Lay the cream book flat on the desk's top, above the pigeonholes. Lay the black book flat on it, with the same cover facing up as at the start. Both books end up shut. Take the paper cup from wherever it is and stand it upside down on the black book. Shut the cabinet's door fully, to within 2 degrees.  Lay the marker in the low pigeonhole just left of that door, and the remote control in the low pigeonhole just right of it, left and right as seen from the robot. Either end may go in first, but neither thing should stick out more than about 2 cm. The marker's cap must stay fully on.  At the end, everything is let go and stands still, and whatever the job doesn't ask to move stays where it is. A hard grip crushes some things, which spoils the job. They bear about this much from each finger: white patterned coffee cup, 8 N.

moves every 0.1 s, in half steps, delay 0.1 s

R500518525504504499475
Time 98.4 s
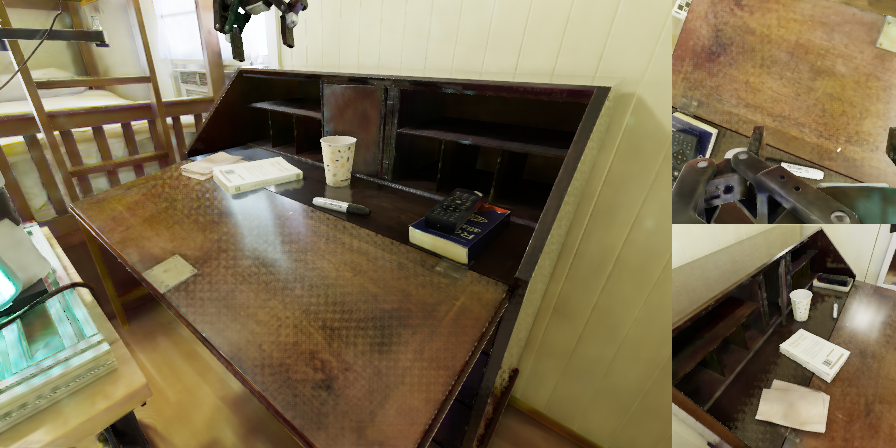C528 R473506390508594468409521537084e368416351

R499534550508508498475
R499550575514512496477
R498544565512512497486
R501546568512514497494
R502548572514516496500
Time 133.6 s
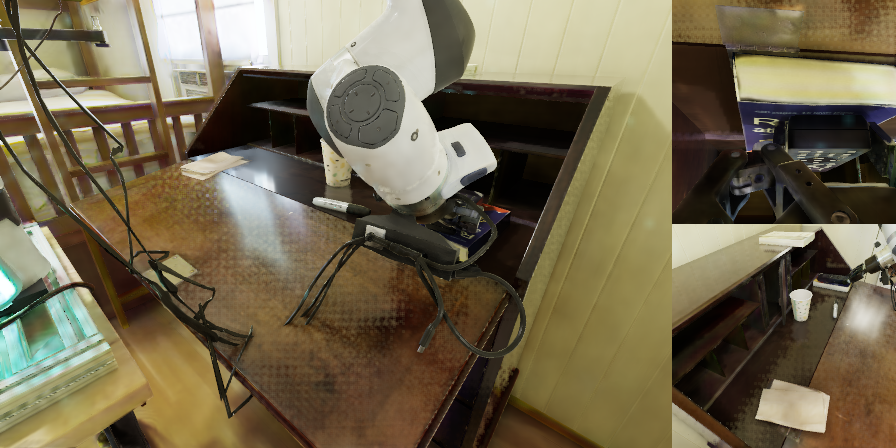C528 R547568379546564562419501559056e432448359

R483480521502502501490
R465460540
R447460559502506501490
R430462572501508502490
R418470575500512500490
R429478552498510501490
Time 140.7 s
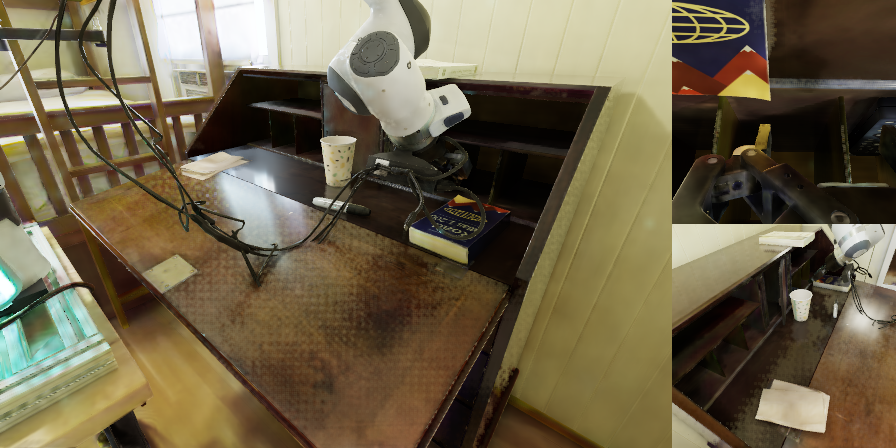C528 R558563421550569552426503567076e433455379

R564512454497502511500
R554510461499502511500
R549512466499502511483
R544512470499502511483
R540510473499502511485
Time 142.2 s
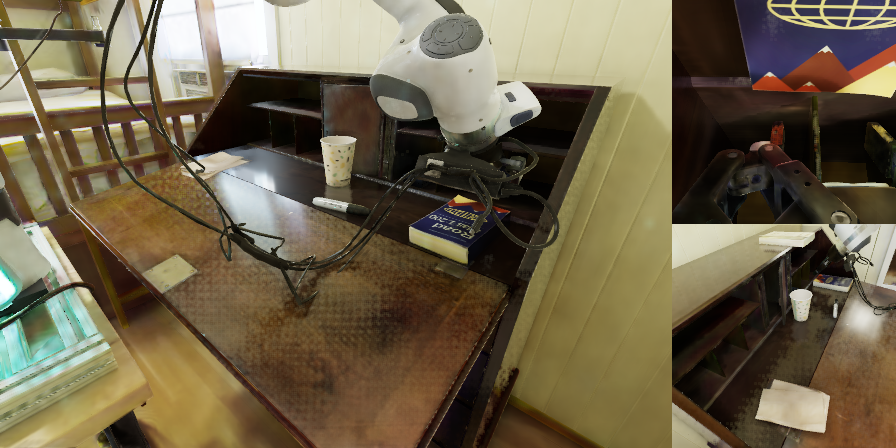C528 R576563407548574548427503568059e440466378

R500510492502500508500
R500510492502500508500
R500510494502500508500
R500508494502502508500
R501506498
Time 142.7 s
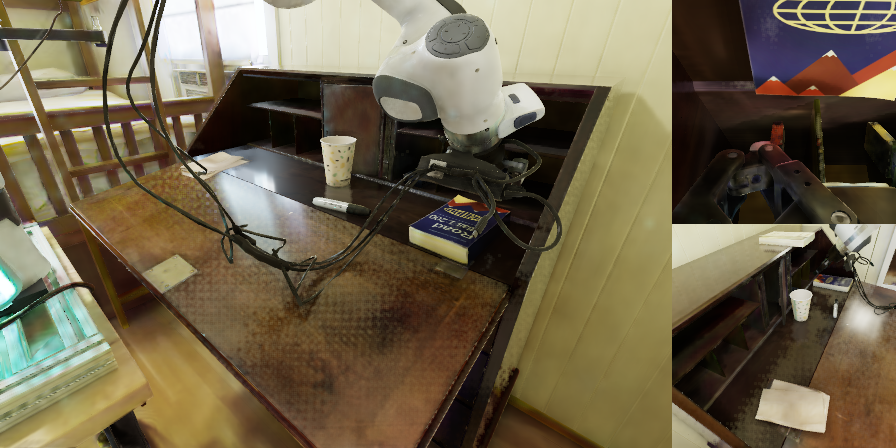C528 R576564406546575548427501568059e440467377

hold
hold
R499498504
hold
hold
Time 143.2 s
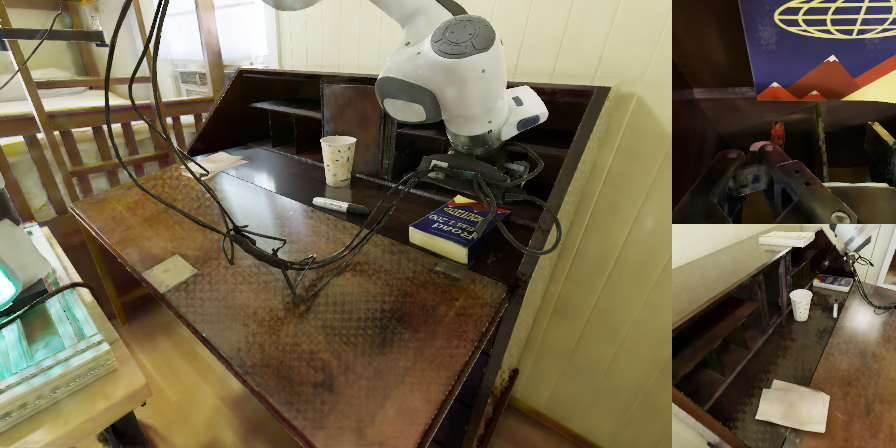C528 R576565406545575548427500569059e441469377

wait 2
R511518510
R523536523498502501500
R534554535
R544566540498504499500
R524554521
R501534498496502499500
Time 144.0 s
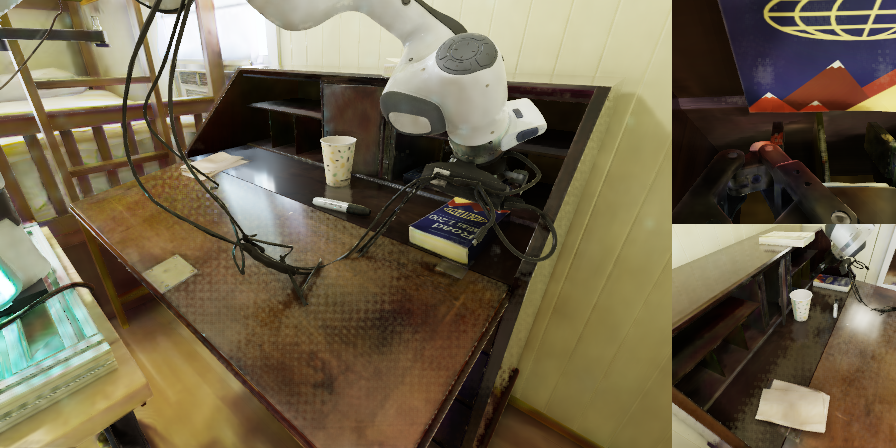C528 R579571410544576548428498569059e443475378

R484514477
R474496465495500497500
R462496456
R449496449495498497500
R441496447
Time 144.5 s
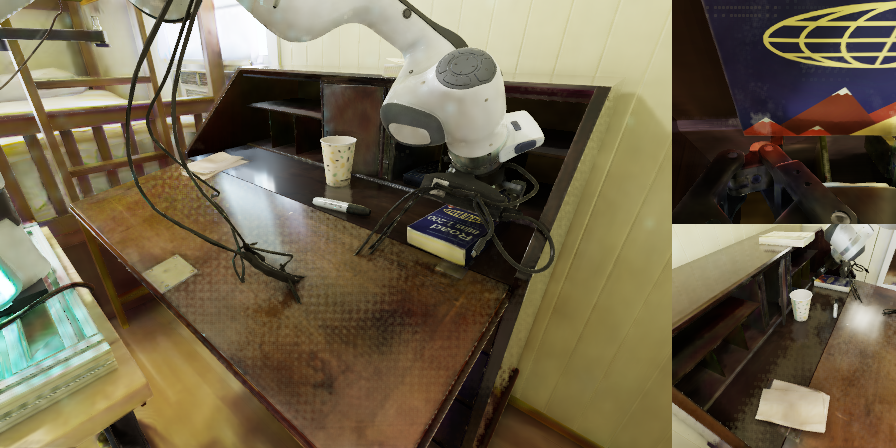C528 R578574407543576548427498569059e443476377

R433498449496496499500
R429498450
R425500451
R423502452498496499500
R421504452
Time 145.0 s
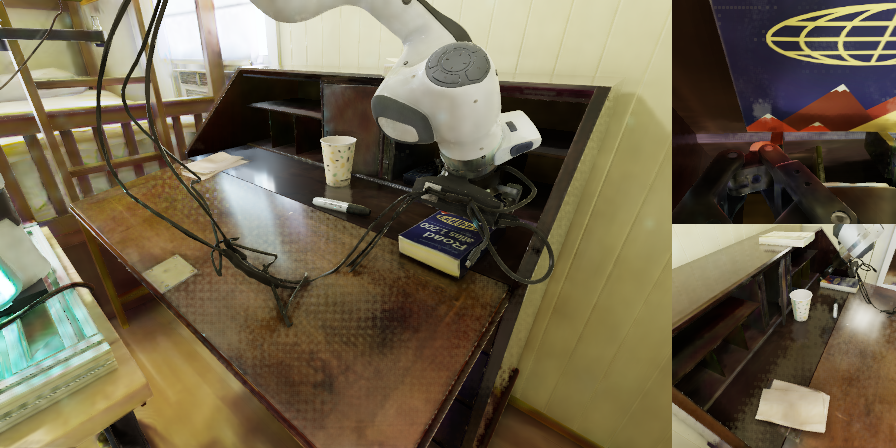C528 R571573400543577548426499567059e441468374

R421506451498496499500
R419508451496496499500
R432508462
R443508474e481458484
R460478490e479456489
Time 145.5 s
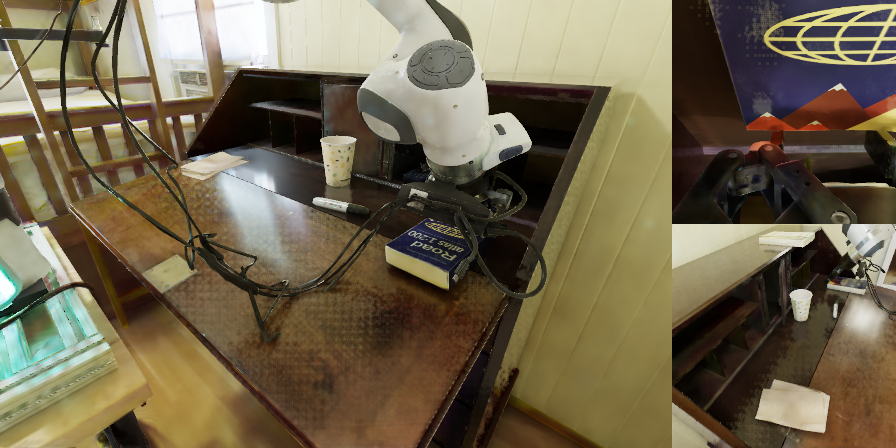C528 R564573394542577549425499566059e439461371

R472450497
R467440484506508507525
R459438471518518514525
R446452458528526520523
R435466449533530524515
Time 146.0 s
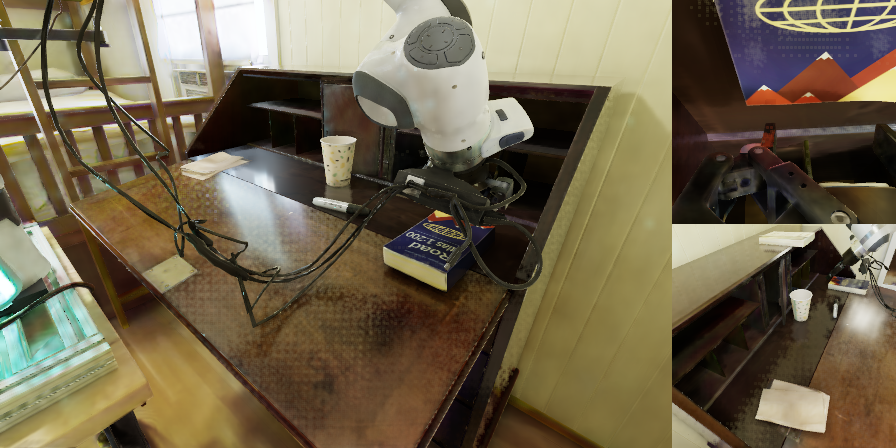C528 R563566393542576551428494569073e437456369

R432472447538532525507
R431472452538534525500
R433470458540534525500
R434468462539534523500
R434470462539536523500
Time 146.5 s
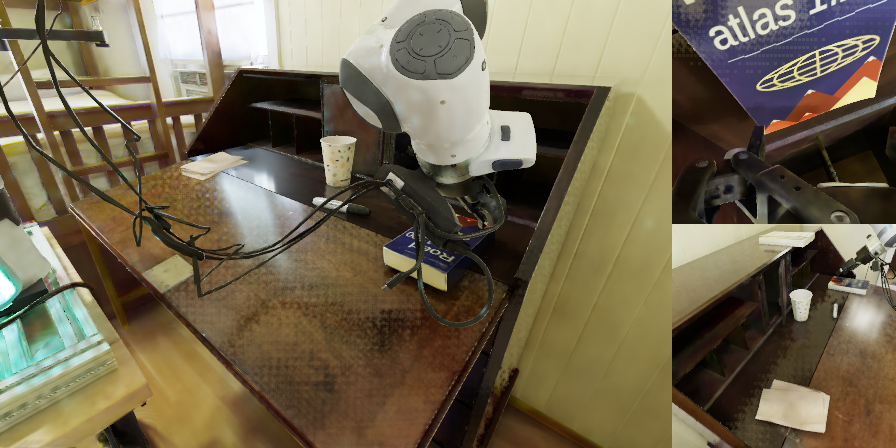C528 R555563382541570558445468577084e434450362

R436470461539536523500
R436472461540536525500
R435474459542536524500
R437478459542536524500
R439480458539536523500
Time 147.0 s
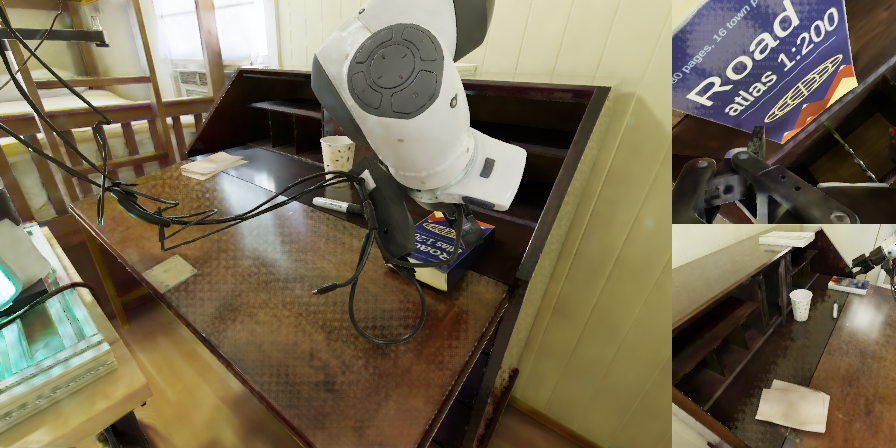C528 R546561373544561566471440575084e430445355

R441484458539536523500
R442486459539538523500
R442486459539538523500
R442488459539538523500
R444488459539538523500
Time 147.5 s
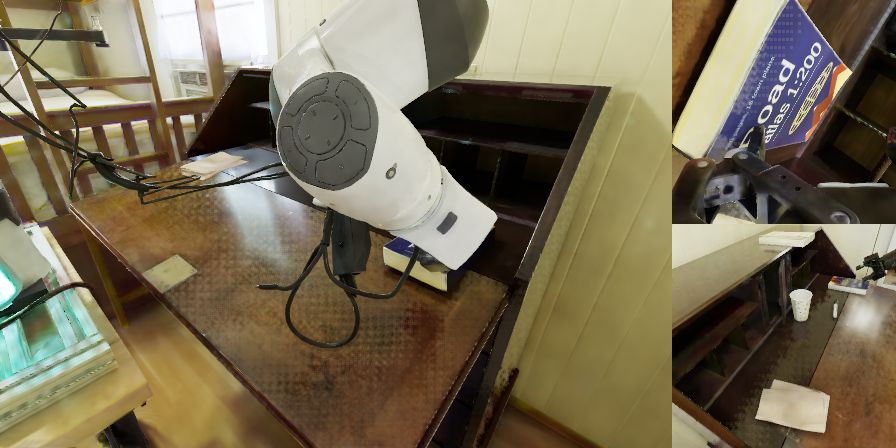C528 R539561364549553569497422562084e428443349

R444488459539538523500
R445488457539538523500
R445486457539538523500
R454506467532532519500
R463520477524526514500
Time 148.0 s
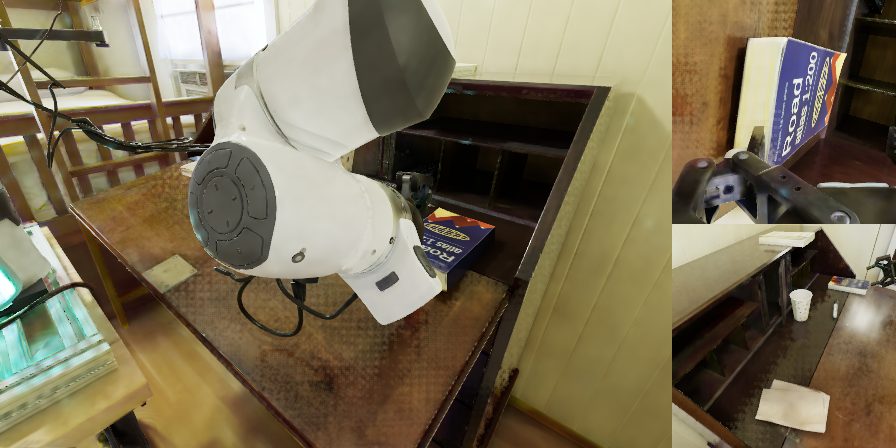C528 R532562356555545570518412543084e427442345

R472530487517520510500
R482526494512514505500
R489530499507510504500
R496528499504508501500
R498526499504508501500
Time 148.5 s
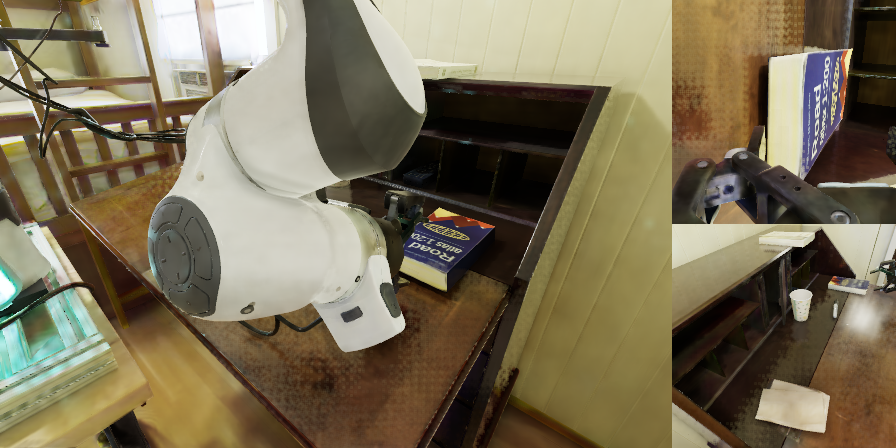C528 R528567354557543570526410534084e427443343

R501524498504508499500
R503522497501508498500
R505522497501506498500
R505522495501506496500
R505522495499506496500
